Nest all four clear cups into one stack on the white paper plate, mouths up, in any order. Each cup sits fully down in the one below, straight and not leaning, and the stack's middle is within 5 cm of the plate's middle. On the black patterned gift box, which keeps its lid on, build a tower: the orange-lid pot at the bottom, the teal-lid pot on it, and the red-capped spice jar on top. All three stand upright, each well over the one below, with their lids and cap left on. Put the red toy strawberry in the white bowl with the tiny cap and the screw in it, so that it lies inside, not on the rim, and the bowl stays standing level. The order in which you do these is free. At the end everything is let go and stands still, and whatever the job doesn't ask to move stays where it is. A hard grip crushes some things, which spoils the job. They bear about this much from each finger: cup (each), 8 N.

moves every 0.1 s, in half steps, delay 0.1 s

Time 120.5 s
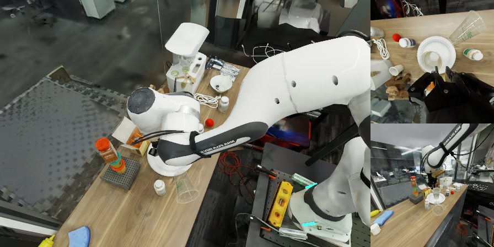C555 R480669338506598520461521410026e585559300

R542478442532468504500
R550500430535464507500
R552510424535462509500
R554514425534462511500
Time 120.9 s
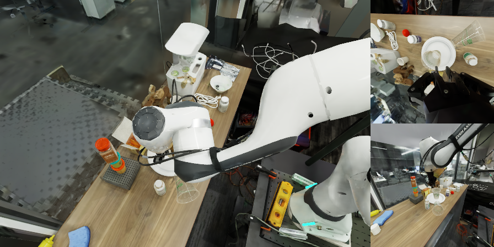C555 R483664331500593537475536410026e592554296

R553510429534462511500
R552508431534460511500
R552506431534460511500
R551506428532460511500
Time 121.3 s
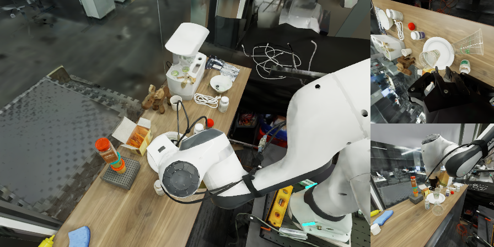C555 R488665321487583554490553416026e600551291

R551506428532462511500
R548506429532462511500
R548506431532462511500
R549506434534462511500
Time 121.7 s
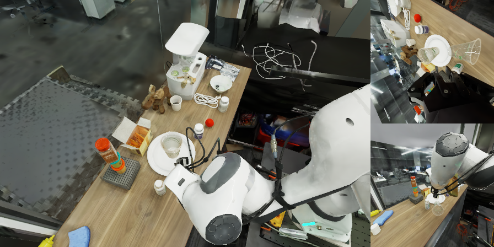C555 R494666311470571564504568427026e606549288

R546508442537462510500
R543512447539464511500
R539524452537482504500
R536534455535502497500
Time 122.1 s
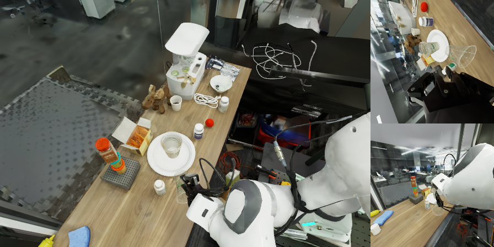C555 R499668302454557568513580442026e608549285

R521530467525508495500
R512544470521516492500
R505552478518522491500
R504556482516526490500
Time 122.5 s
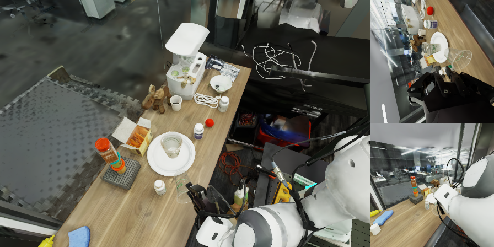C555 R503671297454546576513588454026e603550282

R502556482514526490500
R501548485509520490500
R500542487507518492500
R503536490507516492500
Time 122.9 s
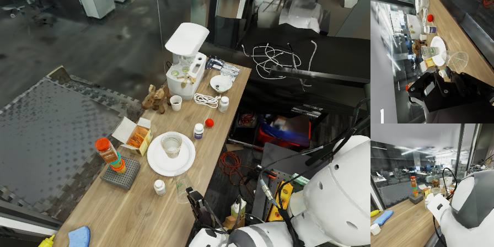C555 R503676295462542582511590459026e593554279

R505532491506516494500
R508530488508516494500
R508532488508516494500
R508532488509516492500
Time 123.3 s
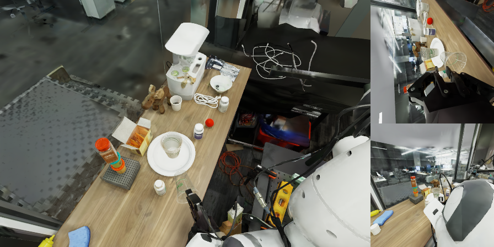C555 R503679294467540585511592461026e587557277

R508528490506514494500
R509522492504512495500
R508516494502510494500
R509512497501508496500
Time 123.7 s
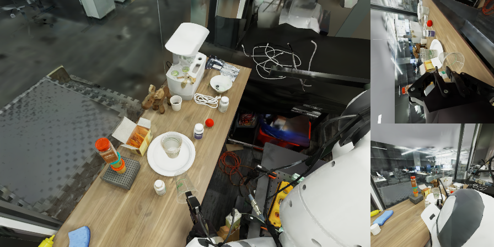C555 R503681293470538587511592463026e583560276

R509510497501506496500
R511510497501506496500
R509508497501506496500
R505506497
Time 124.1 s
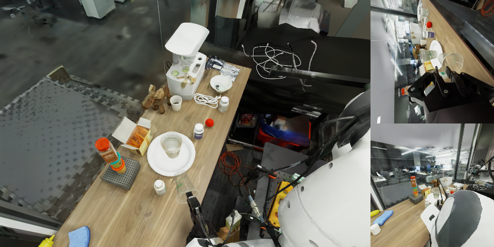C555 R504682293472539588510592463026e582560275

hold
hold
R499500504
hold
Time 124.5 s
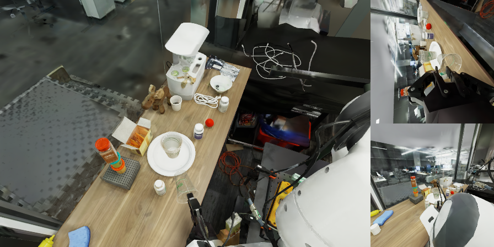C555 R504683293474538588510592463026e581561275

hold
hold
hold
R498502508
R494506517
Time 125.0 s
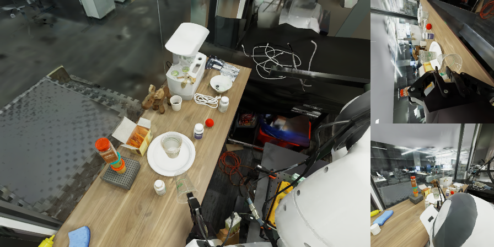C555 R504683293474538589511592463026e581561275

R491510529
R489514534
R487516527
R486520525
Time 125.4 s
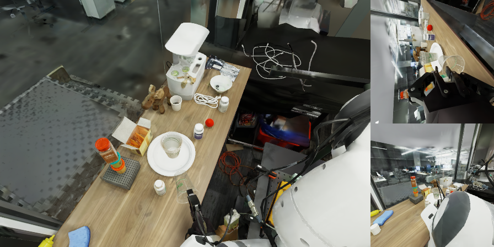C555 R504683296476537590510593464026e581561275

R484522522496494501500
R482522522496494501500
R484520518496494501500
R486520518496494501500
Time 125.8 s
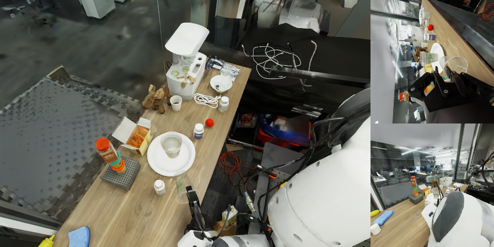C555 R503684299476536590511593465026e580562276

R484522516496494501500
R484522518493494502500
R484522516493494502500
R486520512493494502500
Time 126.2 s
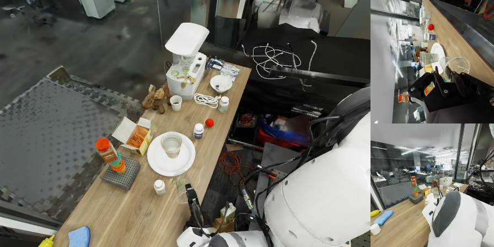C555 R503685302476536590511593466026e579562276

R489516507493494502500
R491516503495494503500
R491514501495494503500
R491514501495494503500
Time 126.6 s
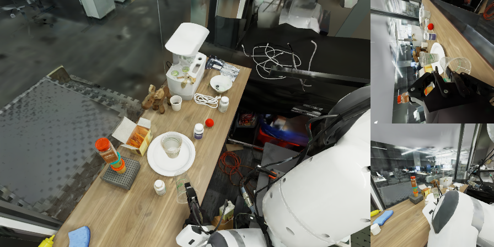C555 R502685302475537590511593465026e579563277

R495514503495496503500
R499510504
R502506501
R503502499
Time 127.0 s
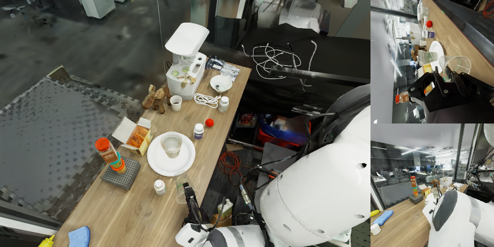C555 R501687303474538589512592464026e578563277

R504498495
R501498496
R503496499
R501496503
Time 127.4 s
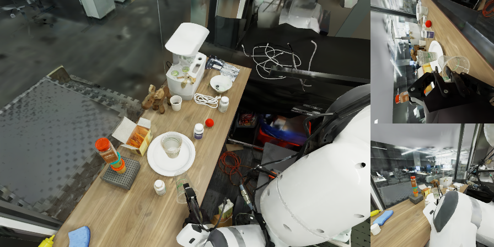C555 R501688302473539588511592463026e578563278

R501496503
R501496503
R501496503
R502496501
R499496502
R499496504
R500496506
R499498508
R498496508
R498496506
R499496504
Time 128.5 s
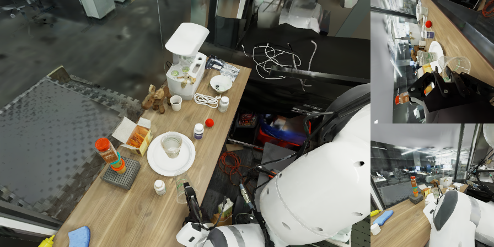C555 R501688303473538588511592463026e578563278

R499496502
R497496501500500500475
R499496502500500500476
R499496502500500500479
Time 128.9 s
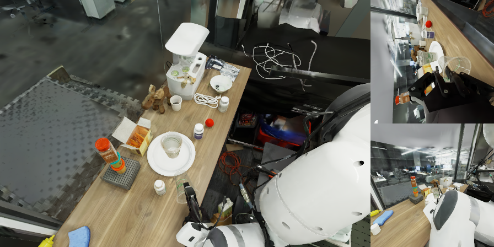C555 R501687304473538588511592463018e578563278

R499496502500500500489
hold
hold
R500498500
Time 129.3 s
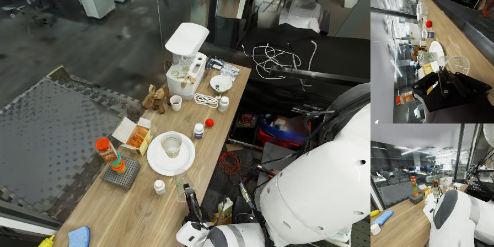C555 R501687304473538588510592463002e579563278

hold
R501496498
R501492498
R501486498
R501480498
R501480498
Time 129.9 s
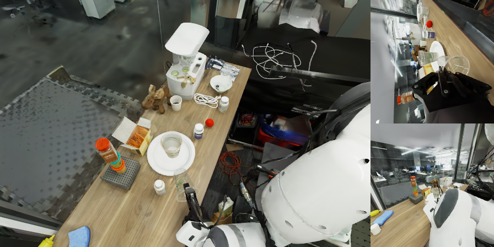C555 R501686304473538588510592463002e579562278

R501484498
R503490497
R503496497
R505500497
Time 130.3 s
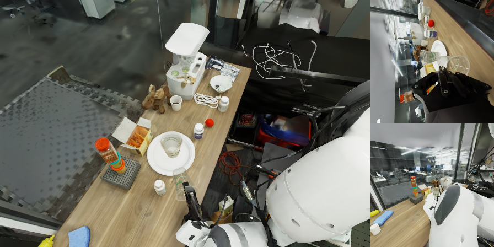C555 R500683304472538588510593464002e581561279

R505502497
R504502495
R503502497
R503502497
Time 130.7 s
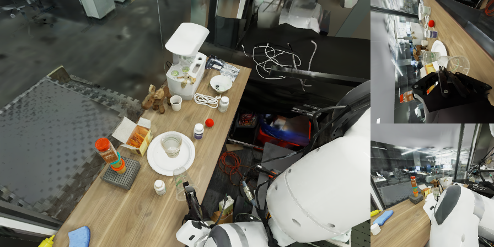C555 R500683304472538588510593464002e581561279

R503502497
R501502496
hold
hold
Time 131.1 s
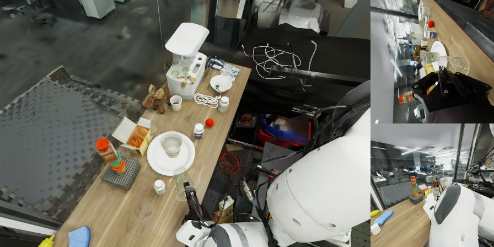C555 R501683304473538588511592463002e581561279

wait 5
R498494499
R501488498
R502480501497496497497
R502470501495490496497
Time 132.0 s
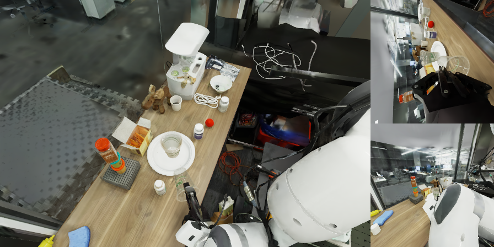C555 R501683304473539588511592463002e582560279

R504468506487482494497
R511470512481474494497
R515470520476472490497
R517468526476472490497
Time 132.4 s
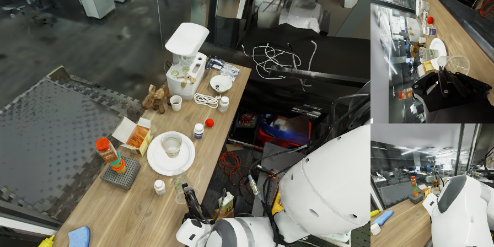C555 R500680302469546583517589457002e588556281

R516468528473474487497
R517470526471478484497
R517472526470480484497
R519474525470482482497
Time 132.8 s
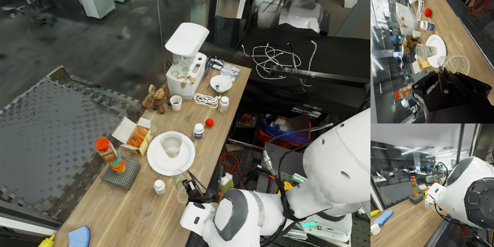C555 R500676304463560571528580447002e601551285

R520480523468484481497
R520484523468484481497
R520488523468486481497
R520494523469490479497
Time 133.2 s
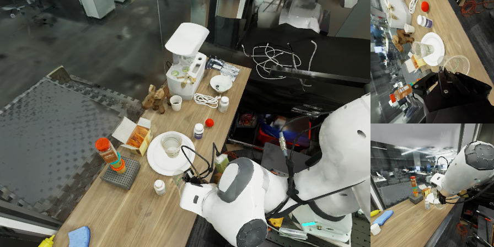C555 R500672306464575556540567437002e610548288

R518498523469496479497
R517502520468500477497
R515506520468502477497
R512508523468504477497
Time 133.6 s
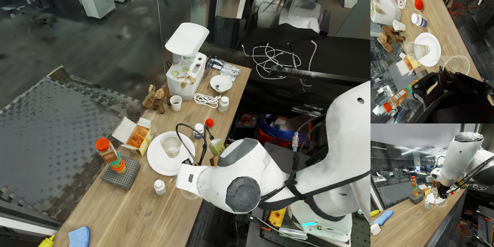C555 R501671309471587541547550428002e614548290

R507508523468504477497
R505510523468504477497
R505514523470504476497
R508520521471506472497
